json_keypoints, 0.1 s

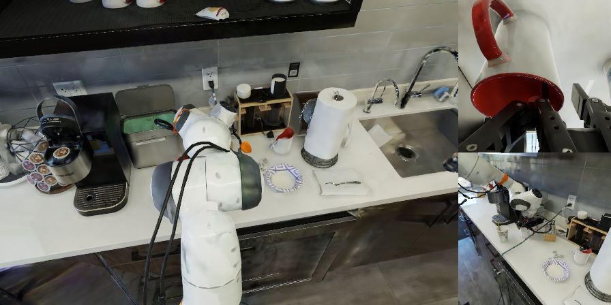R 629 64 104, -3 49 -87, -100 -4 1, 30. Camera -137 -14 1008, 68 -8 -73, -13 -99 -1
{"arm": {"points": [632.4, 4.9, 208.2, 653.6, 64.5, 103.2, 603.9, 62.7, 104.0]}}

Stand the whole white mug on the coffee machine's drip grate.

{"arm": {"points": [632.2, 4.1, 204.4, 654.1, 65.5, 100.6, 604.0, 63.0, 100.7]}}
